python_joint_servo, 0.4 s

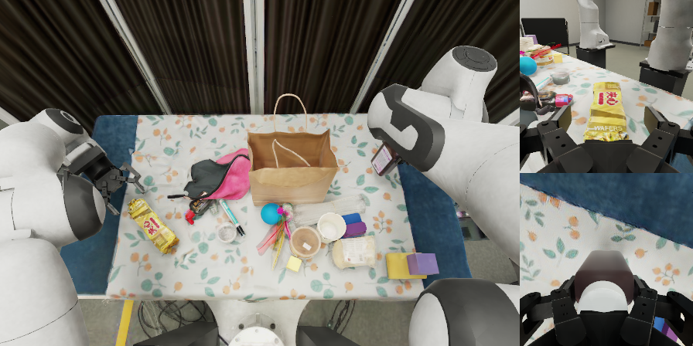R joints 7 15 -19 -119 7 133 7, 574 -359 173, 0 0 -100, -92 -39 -1, 57. L joints 13 61 20 -74 -32 56 129, 435 371 82, -66 -71 -25, -73 68 0, 82. Camera 206 -37 874, 38 4 -92, 4 -100 -3
right.servo_j([0.128, 0.265, -0.328, -2.072, 0.122, 2.321, 0.116])
right.gripper.move(0.057)
left.servo_j([0.235, 1.063, 0.351, -1.295, -0.560, 0.982, 2.244])
left.gripper.move(0.082)

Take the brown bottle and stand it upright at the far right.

right.servo_j([0.129, 0.275, -0.329, -2.064, 0.122, 2.322, 0.119])
right.gripper.move(0.018)
left.servo_j([0.232, 1.067, 0.350, -1.302, -0.554, 0.992, 2.245])
